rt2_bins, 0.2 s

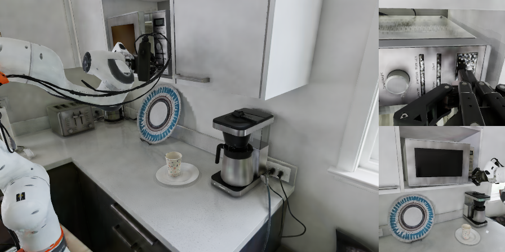R 604 25 566, 99 -1 -12, -12 1 -99, 0. Camera -168 -722 684, 75 56 -36, 60 -80 -1

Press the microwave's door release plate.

0 127 130 127 128 135 139 254
